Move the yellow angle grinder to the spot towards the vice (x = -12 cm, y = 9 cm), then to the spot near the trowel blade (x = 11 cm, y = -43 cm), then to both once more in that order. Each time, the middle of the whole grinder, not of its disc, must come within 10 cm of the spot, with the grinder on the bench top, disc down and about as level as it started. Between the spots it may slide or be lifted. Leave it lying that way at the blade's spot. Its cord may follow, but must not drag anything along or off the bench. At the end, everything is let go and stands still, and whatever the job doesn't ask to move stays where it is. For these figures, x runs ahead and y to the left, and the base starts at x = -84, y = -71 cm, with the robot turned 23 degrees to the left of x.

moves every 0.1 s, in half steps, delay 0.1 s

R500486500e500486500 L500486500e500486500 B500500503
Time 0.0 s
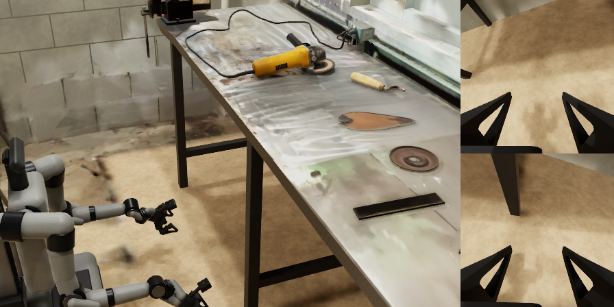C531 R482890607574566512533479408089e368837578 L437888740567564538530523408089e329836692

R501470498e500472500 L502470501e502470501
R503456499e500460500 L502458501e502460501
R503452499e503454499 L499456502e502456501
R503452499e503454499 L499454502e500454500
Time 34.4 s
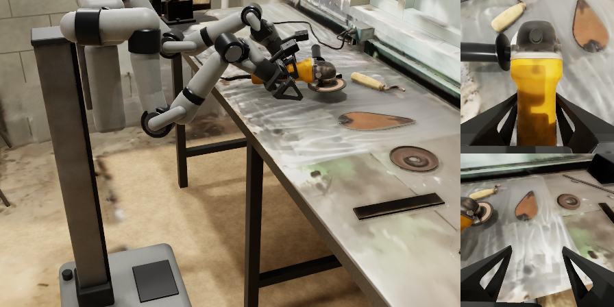C531 R547662603580559511513500401089e450678590 L554680674561579496493500400058e450656683

L505470458496506494490
L505470458496508494490
L505474464497506495490
L503482478
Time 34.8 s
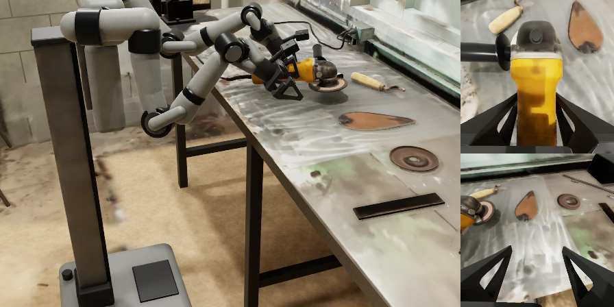C531 R547662603580559511513500401089e450678590 L555678671562578494491500400058e450656682

L501490492
hold
hold
hold
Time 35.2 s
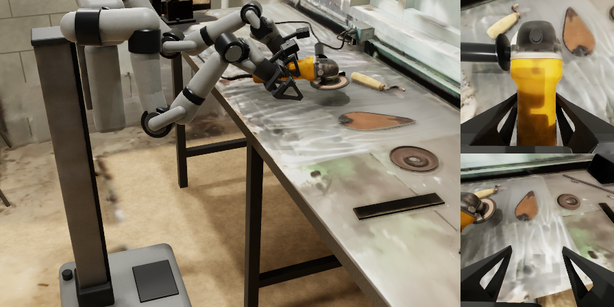C531 R547662603580559511513500401089e450678590 L555676669563577493490499400058e450656681

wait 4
L500518500
L500534500
L499542502
L498542506
L501536504
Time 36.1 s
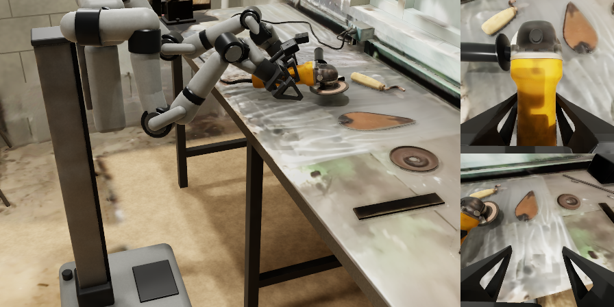C531 R547662603580559511513500401089e450678590 L555681668563577493490499401058e449657681

L504524501
L503512499
L503510499e497504491
L503512499e495506488
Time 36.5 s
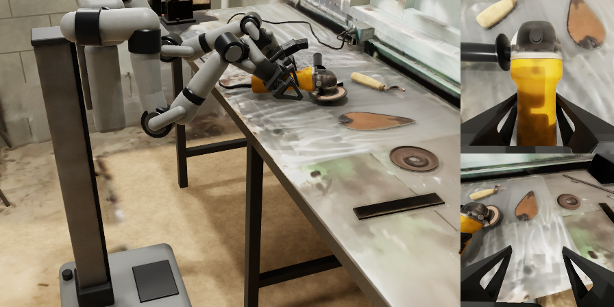C531 R547662603580559511513500401089e450678590 L555685669563578494490499400058e448659681

L503512499
L504504493
L506506496
L503510497
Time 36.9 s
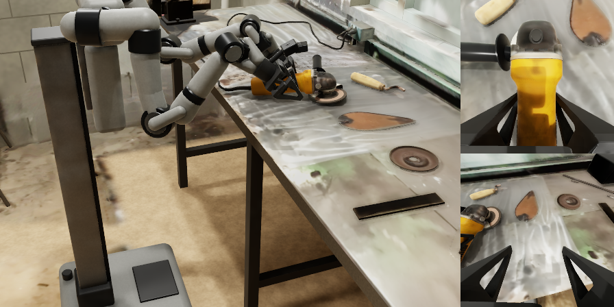C531 R547662603580559511513500401089e450678590 L554688669563578494491500400058e447660680

L503510497
L501508496
L501508498
L501508498
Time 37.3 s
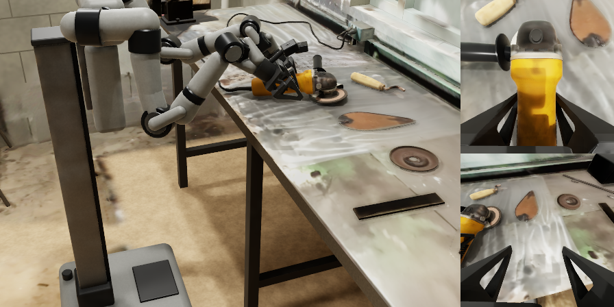C531 R547662603580559511513500401089e450678590 L555688669563577494491500400058e447660680

L501508498
L501508498
L499508497
L499508497
L499508497
L498506499
L496506499
L498506499
L498488499
L498468499
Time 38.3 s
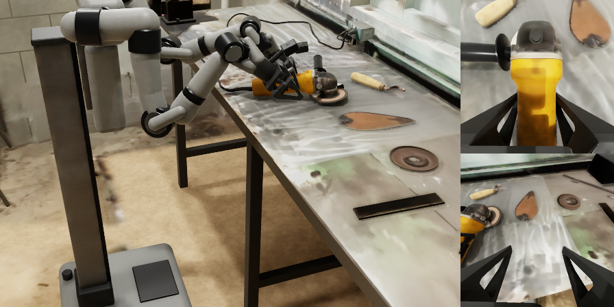C531 R547662603580559511513500401089e450678590 L555688669564577494491500400058e447660680

L496450499
L502436501
L504434514500500494490
L503440528501498492490
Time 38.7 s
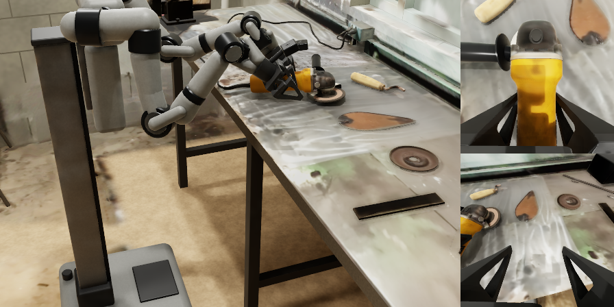C531 R547662603580559511513500401089e450678590 L554685670560579493491499400059e448659681

L492454563502496494490
L481470591501494498490
L472476626503490499490
L469474643505488497490
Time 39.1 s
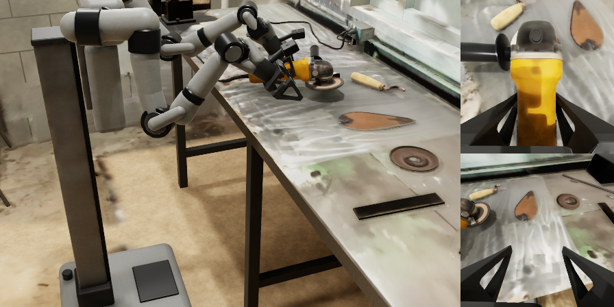C531 R547662602580559510513500401089e449678590 L551680679562578491491496400058e447659687

L467472645506488495490
L467472643506488495490
L465476638505490497490
L462478641505490497490
